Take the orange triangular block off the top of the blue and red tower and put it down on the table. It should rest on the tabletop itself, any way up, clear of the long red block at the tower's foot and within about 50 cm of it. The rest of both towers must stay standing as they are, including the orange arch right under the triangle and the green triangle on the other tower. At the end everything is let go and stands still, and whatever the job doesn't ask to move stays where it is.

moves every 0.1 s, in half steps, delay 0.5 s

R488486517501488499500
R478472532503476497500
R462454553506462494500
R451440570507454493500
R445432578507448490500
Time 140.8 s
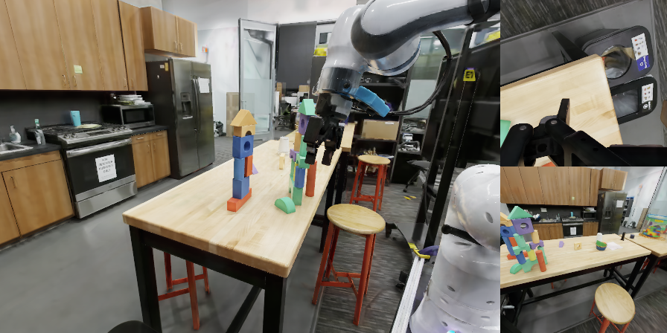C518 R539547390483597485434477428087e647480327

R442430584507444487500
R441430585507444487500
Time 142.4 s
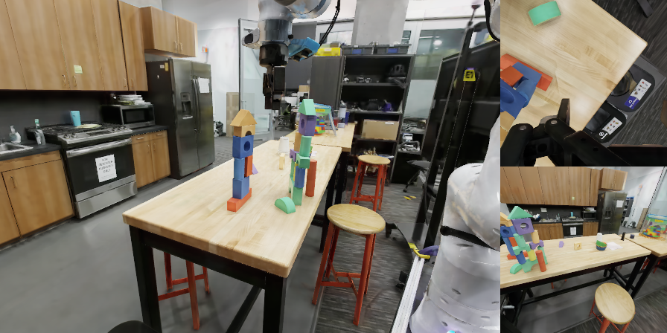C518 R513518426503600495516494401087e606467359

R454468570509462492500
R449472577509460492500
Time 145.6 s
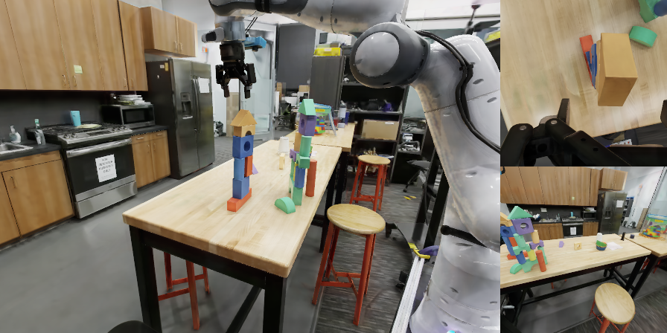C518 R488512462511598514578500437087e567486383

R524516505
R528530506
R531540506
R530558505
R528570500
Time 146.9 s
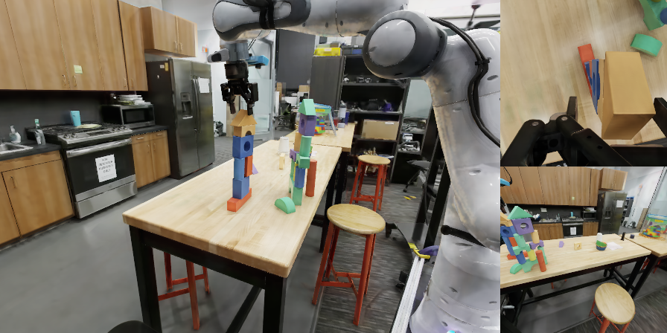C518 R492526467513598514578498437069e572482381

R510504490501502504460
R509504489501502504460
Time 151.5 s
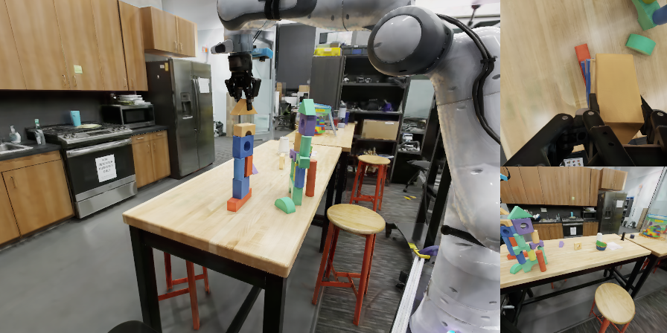C518 R495519465512598513578499437037e574480380

R561538416507518499490
R561546422507518499490
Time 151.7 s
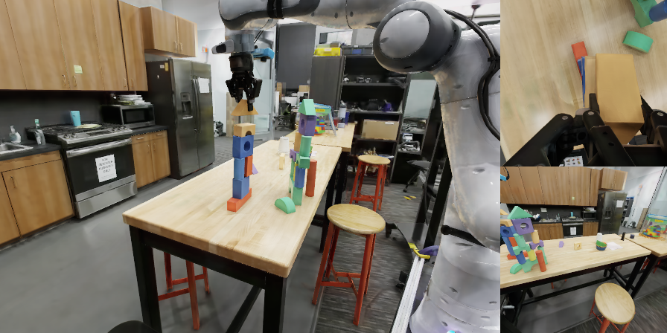C518 R496519462511599512576499435037e576478378

R558558430507518499490
R552568439507520499490
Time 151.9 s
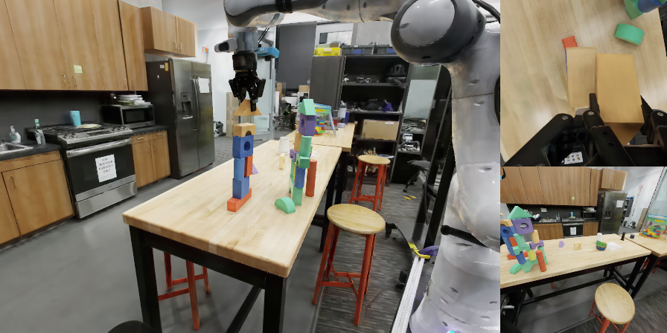C518 R499519456511599510574499433037e581475374

R548572446507520499490
R542578454507518499490
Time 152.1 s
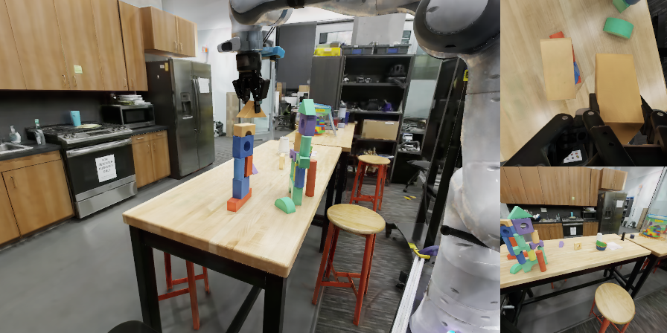C518 R501520451512599510572498431037e585472371

R537582461508518500490
R532582467508518500490
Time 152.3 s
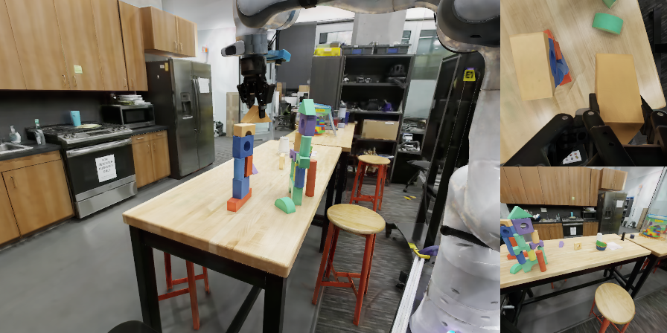C518 R506524443512599509568498427037e593469366

R529584472508518500490
R524584479508518500490
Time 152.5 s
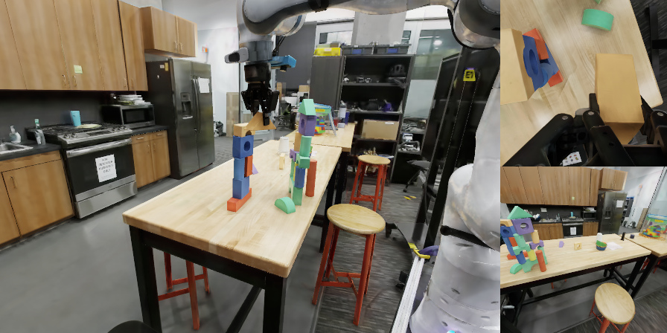C518 R509529438513599508565498424037e597468363

R520582483508518500490
R519584488508518500490
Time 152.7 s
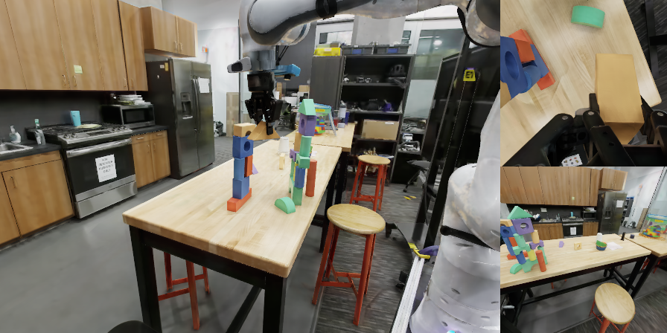C518 R511534435514599507563497422037e600467362

R514584492508518500490
R513584493508518500490
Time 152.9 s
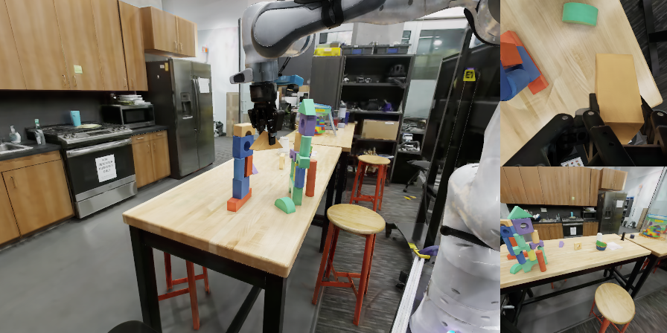C518 R513543431514599507559497419037e603467360

R509584497507518499490
R507586502507518499490
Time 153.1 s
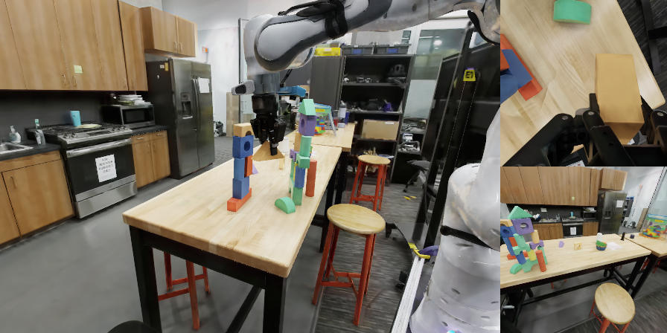C518 R514548429514599506556497417037e604467359

R503586506507518499490
R498590510507518499490
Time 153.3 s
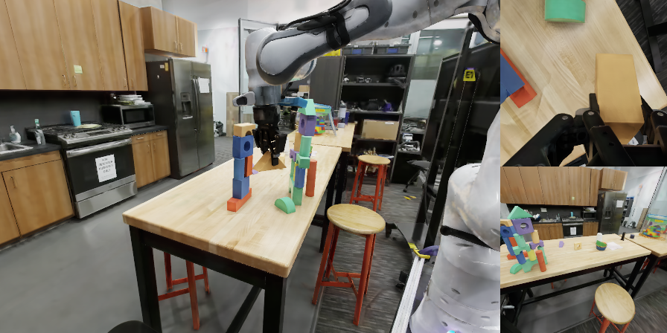C518 R516557427515599506552497415037e605467359

R498594513507516499490
R498594516506516497490
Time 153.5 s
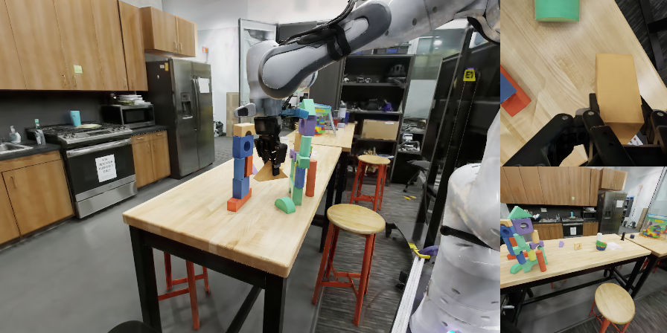C518 R517564425515599505548497412037e605467359

R497590517506512497490
R495582521506508497490
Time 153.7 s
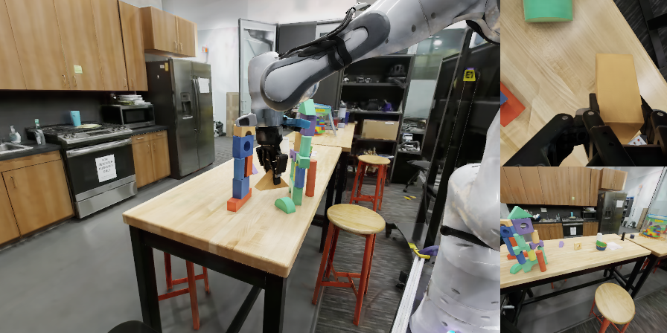C518 R518569424515599505546498411037e604467359

R493570521506506497490
R494556523506504497490
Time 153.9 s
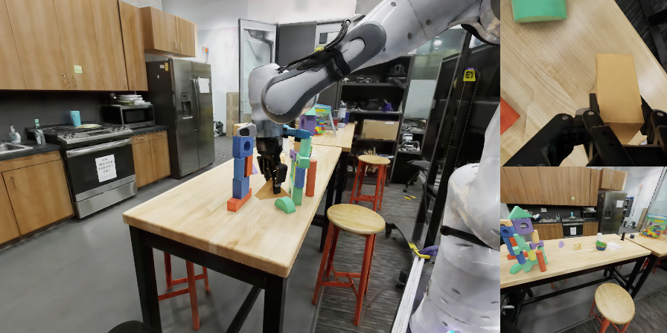C518 R518577423515599505541498409037e602467360

R493544524507502499490
R493528524507502499490
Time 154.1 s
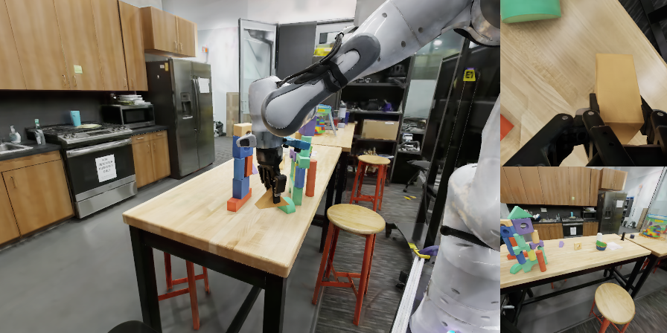C518 R519585422515599504538498408037e600467361

R493524524507502499490
R494520523507502499490
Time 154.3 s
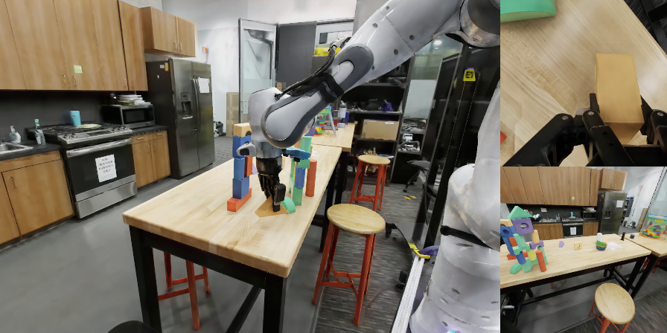C518 R519591422515599504537498407037e597468363

R494520523507502499490
R494522523506502497490
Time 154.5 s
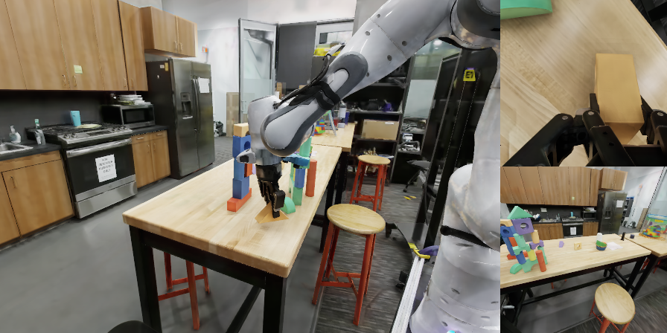C518 R519596422516599503536497407037e595469364

R494522523506502497490
R494522523506502497490
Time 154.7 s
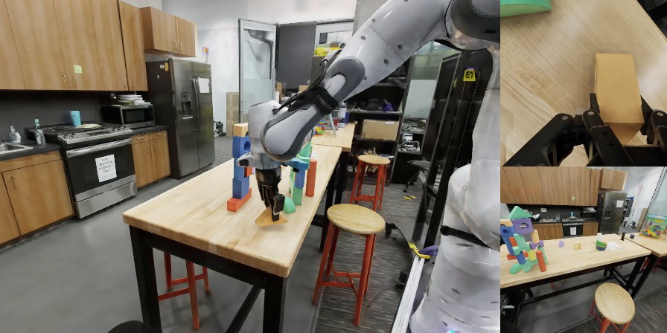C518 R519598422516599504536498407037e593469365

R494518523507502499490
R494512523507502499490
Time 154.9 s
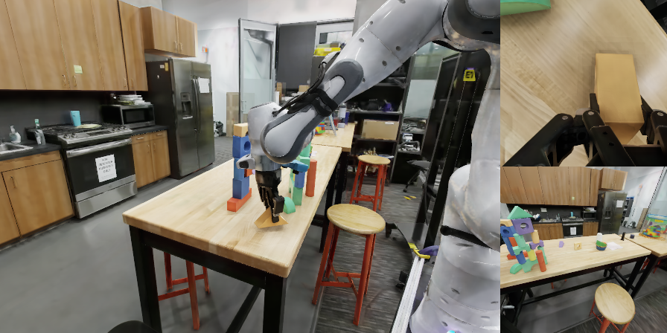C518 R519599422515599504536498407037e593469365

R494506523507500499490
R494502523506500497490
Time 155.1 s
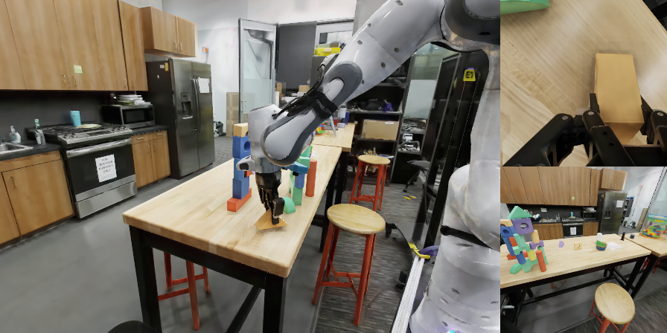C518 R519601422516599504536498407037e592469366

R494502523506500497490
R494502523506502497490
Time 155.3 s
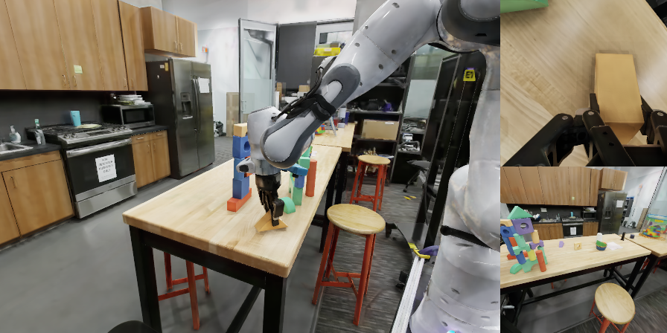C518 R519602422516599504536498407037e591470366

R493502521
R491500517
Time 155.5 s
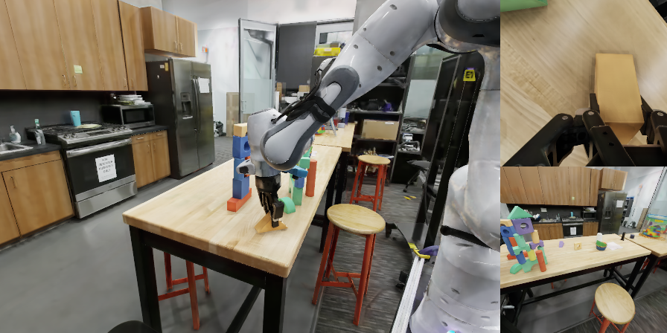C518 R519603422516599504536498407037e591470367

R493500513
R494500508
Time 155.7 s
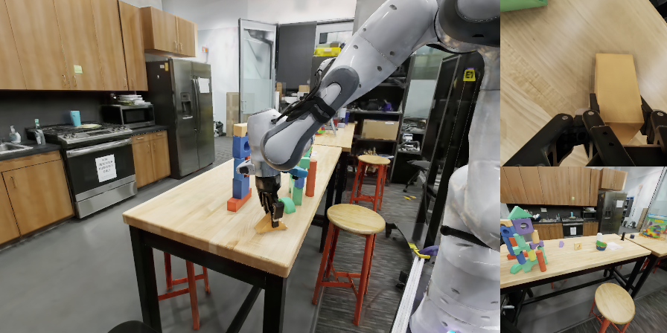C518 R519603422516599504536498407037e591470367

hold
hold
